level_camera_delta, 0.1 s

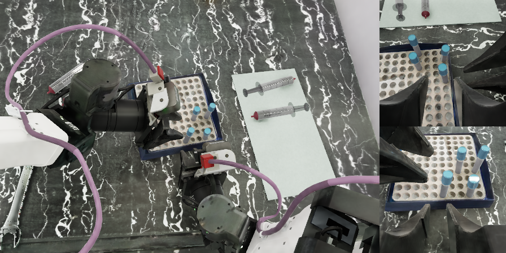R 94 642 230, -23 17 96, 97 1 23, 24. L 64 605 273, 95 27 15, 16 1 -99, 37. Camera 703, 13 90 41, 99 -14 0

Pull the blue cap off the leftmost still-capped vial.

R506502499500503500499 L497504495500502500501
